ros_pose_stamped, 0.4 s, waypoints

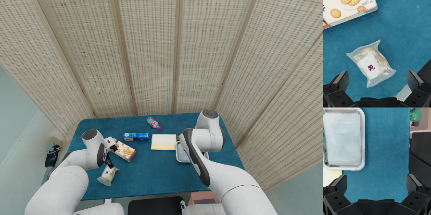R 334 -249 319, 0 2 -100, -100 0 0, 85. L 325 301 204, 2 1 -100, -75 -66 -2, 85. Camera -79 -42 1120, 69 -1 -72, -2 -100 -1
right_pose: {position: {x: 0.3339, y: -0.2493, z: 0.3193}, orientation: {x: -0.707, y: 0.707, z: 0.006, w: 0.007}}
right_gripper: {position: 0.0849}
left_pose: {position: {x: 0.3247, y: 0.3007, z: 0.2044}, orientation: {x: -0.911, y: 0.413, z: -0.007, w: 0.009}}
left_gripper: {position: 0.0849}

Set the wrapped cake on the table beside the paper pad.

left_pose: {position: {x: 0.3153, y: 0.3438, z: 0.0690}, orientation: {x: -0.993, y: 0.118, z: 0.001, w: -0.002}}
